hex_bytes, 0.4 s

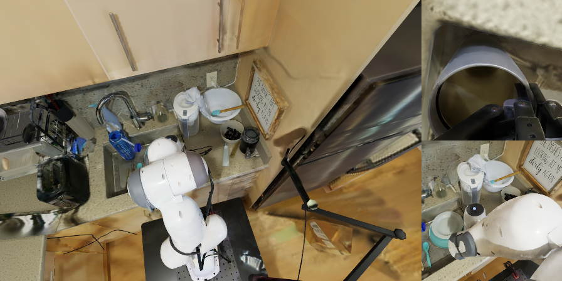R -200 1137 462, -3 100 -3, -85 -4 -52, 8. Camera 1309, 0 86 51, 100 0 0

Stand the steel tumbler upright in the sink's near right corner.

8027FF7FE800800800F5F
